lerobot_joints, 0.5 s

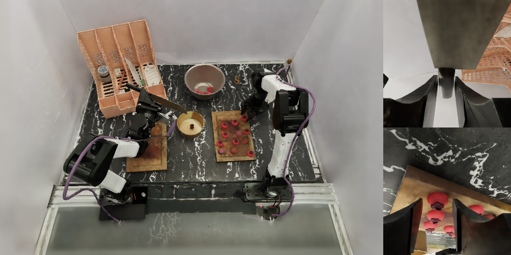R joints 2 119 87 -59 -1 61, 365 -267 40, -2 0 -100, -86 -51 2, 42. L joints -26 85 21 66 -17 109, 380 208 224, 99 -16 4, 9 30 -95, 22. Camera -203 23 971, 48 -1 -88, -4 -100 -1
{"right_j1.pos": 1.7, "right_j2.pos": 119.1, "right_j3.pos": 87.4, "right_j4.pos": -59.5, "right_j5.pos": -0.6, "right_j6.pos": 60.6, "right_grip.pos": 46, "left_j1.pos": -26.1, "left_j2.pos": 85.1, "left_j3.pos": 21.1, "left_j4.pos": 66.4, "left_j5.pos": -16.7, "left_j6.pos": 108.8, "left_grip.pos": 24}

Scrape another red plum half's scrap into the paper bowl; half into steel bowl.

{"right_j1.pos": 1.7, "right_j2.pos": 119.6, "right_j3.pos": 85.8, "right_j4.pos": -57.1, "right_j5.pos": -1.1, "right_j6.pos": 61.2, "right_grip.pos": 41, "left_j1.pos": -26.1, "left_j2.pos": 85.1, "left_j3.pos": 21.1, "left_j4.pos": 66.4, "left_j5.pos": -16.7, "left_j6.pos": 108.8, "left_grip.pos": 0}
